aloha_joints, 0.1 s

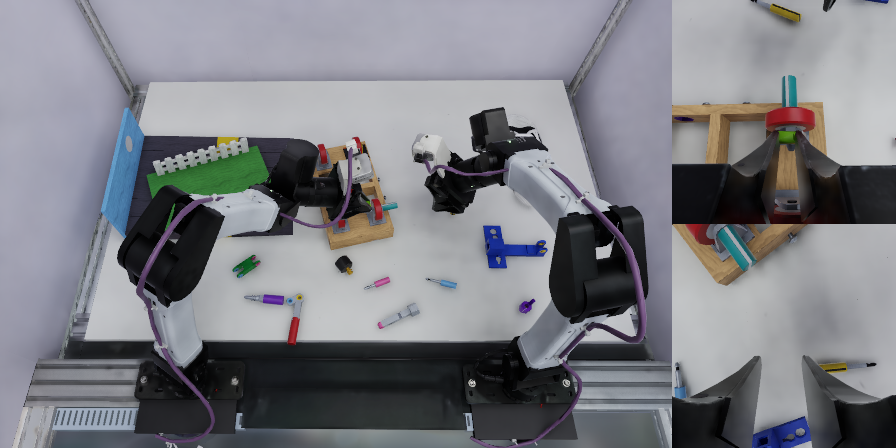R joints 10 96 69 -39 -32 -51, 348 -175 102, 24 58 -78, 93 -37 2, 35. L joints -33 106 57 22 41 19, 340 -27 98, 21 -91 -36, -97 -22 0, 13. Camera -181 12 955, 48 2 -88, 1 -100 -2
[-0.573, 1.858, 0.990, 0.390, 0.717, 0.324, 0.16, 0.182, 1.674, 1.199, -0.682, -0.552, -0.898, 0.40]

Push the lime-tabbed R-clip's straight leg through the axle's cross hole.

[-0.572, 1.858, 0.991, 0.390, 0.719, 0.320, 0.00, 0.155, 1.670, 1.132, -0.558, -0.779, -1.119, 0.41]
